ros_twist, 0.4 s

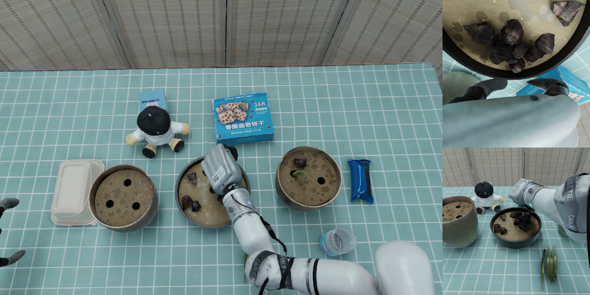R 490 -50 79, 30 -34 -89, 77 64 1, 30, tips 1 103 122, -9 132 143, -13 84 77, -31 89 70, -47 89 61. L 334 414 173, 46 -36 -81, 88 4 48, 96, tips -1 70 144, 10 156 152, 17 85 87, 30 82 75, 47 84 65. Camera 220 -23 861, 39 0 -92, -3 -100 -1

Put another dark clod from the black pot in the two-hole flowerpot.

right_twist: {linear: {x: -0.002, y: 0.000, z: -0.069}, angular: {x: 0.00, y: 0.01, z: 0.00}}
right_gripper: {position: 0.037}
right_thumb: {thumb_x: 0.000, thumb_y: 0.000, thumb_z: 0.000}
right_index: {index_x: 0.000, index_y: 0.000, index_z: 0.000}
right_middle: {middle_x: 0.000, middle_y: 0.000, middle_z: 0.000}
right_ring: {ring_x: 0.000, ring_y: 0.000, ring_z: 0.000}
right_little: {little_x: 0.000, little_y: 0.000, little_z: 0.000}
left_twist: {linear: {x: 0.000, y: 0.000, z: 0.000}, angular: {x: 0.00, y: 0.00, z: 0.00}}
left_gripper: {position: 0.095}
left_thumb: {thumb_x: 0.000, thumb_y: 0.000, thumb_z: 0.000}
left_index: {index_x: 0.000, index_y: 0.000, index_z: 0.000}
left_middle: {middle_x: 0.000, middle_y: 0.000, middle_z: 0.000}
left_ring: {ring_x: 0.000, ring_y: 0.000, ring_z: 0.000}
left_little: {little_x: 0.000, little_y: 0.000, little_z: 0.000}
